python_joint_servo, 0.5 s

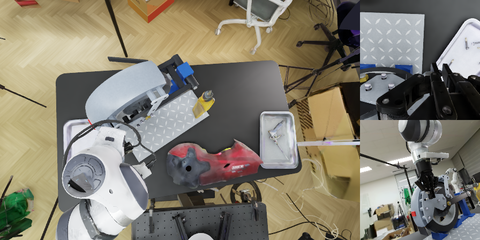R joints 39 4 -8 -133 2 143 2, 465 278 252, 9 4 -100, -45 89 -1, 13. Camera 461 135 904, 15 -15 -98, -13 -98 13
arm.servo_j([0.677, 0.070, -0.139, -2.318, 0.035, 2.490, 0.036])
arm.gripper.move(0.013)

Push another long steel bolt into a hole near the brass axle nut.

arm.servo_j([0.668, 0.125, -0.142, -2.238, 0.062, 2.450, 0.022])
arm.gripper.move(0.000)
